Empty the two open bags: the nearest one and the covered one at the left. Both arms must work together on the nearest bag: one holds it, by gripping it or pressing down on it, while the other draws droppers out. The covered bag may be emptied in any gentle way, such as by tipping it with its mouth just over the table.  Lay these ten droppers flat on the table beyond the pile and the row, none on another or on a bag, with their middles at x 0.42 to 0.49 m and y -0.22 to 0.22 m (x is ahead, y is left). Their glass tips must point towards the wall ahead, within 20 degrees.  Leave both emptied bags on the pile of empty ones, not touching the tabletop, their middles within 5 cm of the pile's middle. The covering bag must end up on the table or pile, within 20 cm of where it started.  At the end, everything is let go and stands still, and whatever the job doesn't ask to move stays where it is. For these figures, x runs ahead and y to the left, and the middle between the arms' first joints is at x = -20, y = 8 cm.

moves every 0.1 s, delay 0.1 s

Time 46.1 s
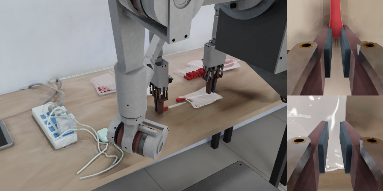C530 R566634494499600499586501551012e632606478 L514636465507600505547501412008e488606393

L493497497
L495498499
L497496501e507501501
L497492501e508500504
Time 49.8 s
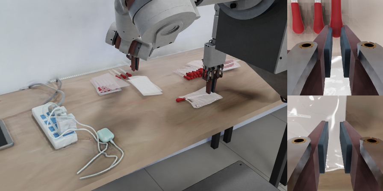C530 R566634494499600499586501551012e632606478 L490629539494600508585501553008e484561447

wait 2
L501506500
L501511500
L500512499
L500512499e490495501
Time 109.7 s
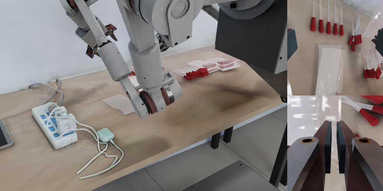C530 R509614543457576548544565438005e618596493 L467596511524567571563434541077e502597414

R487517421474503484496e451464510
R499506423477503481496e453461507
R509497433482503480496e458462504
R514491451488503482496e468468502
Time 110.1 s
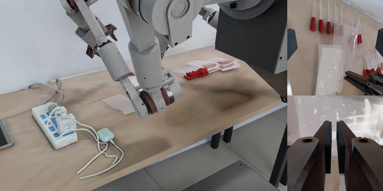C530 R506621509481597516551523417005e600582496 L467596511524567571563434541077e502597414

R510491472494502489496e480479501
R503495491498501496496e493492500
hold
hold
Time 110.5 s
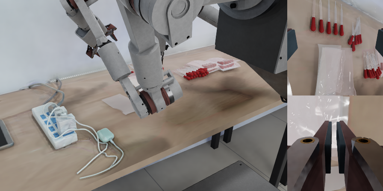C530 R509618498495600507551508415005e592575497 L467596511524567571563434541077e502597414

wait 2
R500506500
R500511500
R501511500
R500508500
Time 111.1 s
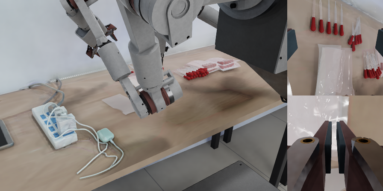C530 R510620498496600507551508414005e592575496 L467596511524567571563434541077e502597414

R500506500
R500506500
R501504500500500500514
R501501501500500500514e502499505
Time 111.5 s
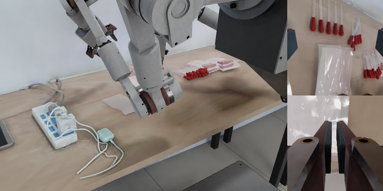C530 R510623498496600507551508414006e593576496 L467596511524567571563434541077e502597414

R500500501501500500511e501498506
hold
hold
hold
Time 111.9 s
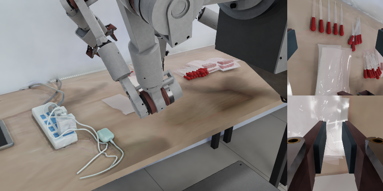C530 R510624498496600507551508415017e593576497 L467596511524567571563434541077e502597414

hold
R500494500
R500488500
R499492500
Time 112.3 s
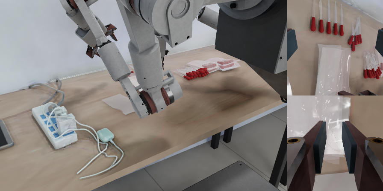C530 R510623498496600508551509415017e593576497 L467596511524567571563434541077e502597414

R500492500500500500506
R500487500500500500506
R499485500
R499487500
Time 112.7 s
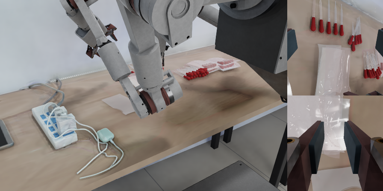C530 R510618498496600508551509415022e592574498 L467596511524567571563434541077e502597414

R499493500
hold
hold
hold
